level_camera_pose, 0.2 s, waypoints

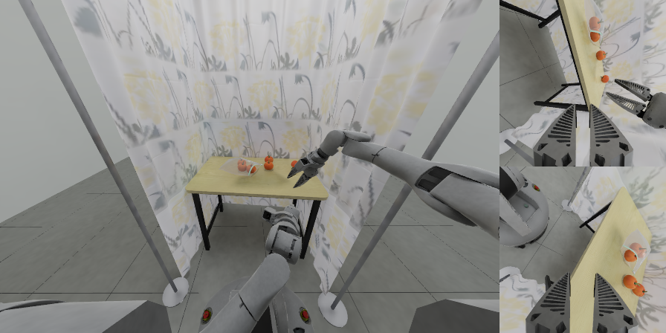R 244 449 676, -33 86 38, -37 -49 79, 58. L 196 506 515, 33 45 83, 28 -89 37, 31. Base. Camera 593, 0 46 89, 100 1 0
R561612419467586538463451579058 L549626379533545583528411537031 B500500500

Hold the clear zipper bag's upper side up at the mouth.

R561612420467587536460453579059 L549625378535544582528411536031
